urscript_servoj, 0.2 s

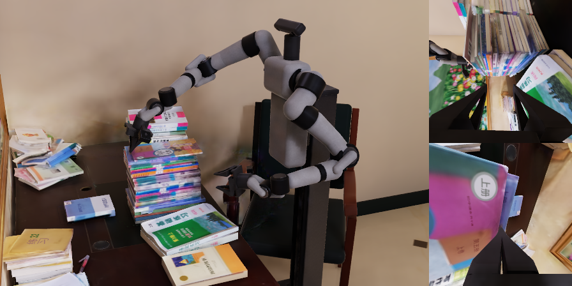R joints -57 30 -61 -87 -21 44 -56, 587 -127 273, 39 -4 -92, 92 3 39, 0. L joints 48 25 17 -137 -76 -53 -3, 314 90 193, 65 -74 -18, -12 13 -98, 50. Camera 922 1696 967, -33 -88 -34, -94 35 0
servoj([-0.9971, 0.5244, -1.0607, -1.5227, -0.3636, 0.7698, -0.9828]) # right
rq_move(255) # right
servoj([0.8360, 0.4439, 0.2970, -2.3833, -1.3265, -0.9294, -0.0585]) # left
rq_move(115) # left

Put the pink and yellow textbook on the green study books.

servoj([-1.0109, 0.5599, -1.0937, -1.5873, -0.3227, 0.8057, -1.0315]) # right
servoj([0.8380, 0.4413, 0.3014, -2.3812, -1.3333, -0.9278, -0.0465]) # left
rq_move(114) # left
